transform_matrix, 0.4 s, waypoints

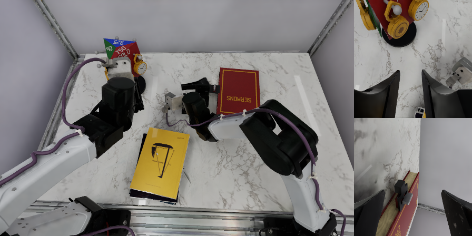R 485 -22 63, 95 9 -31, 31 -1 95, 86. L 364 213 192, 90 13 -41, 14 -99 -1, 32. Camera -3 24 704, 48 7 -87, 5 -100 -5
right matrix: -0.078 0.314 0.946 0.485 0.996 -0.010 0.085 -0.022 0.037 0.949 -0.312 0.063; gripper: 0.086
left matrix: 0.404 0.144 0.903 0.364 0.054 -0.990 0.134 0.213 0.913 -0.005 -0.408 0.192; gripper: 0.032

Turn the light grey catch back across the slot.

right matrix: 0.049 0.410 0.911 0.475 0.961 -0.267 0.069 -0.055 0.272 0.872 -0.407 0.123
left matrix: 0.403 0.144 0.904 0.364 0.054 -0.990 0.134 0.213 0.914 -0.005 -0.407 0.192
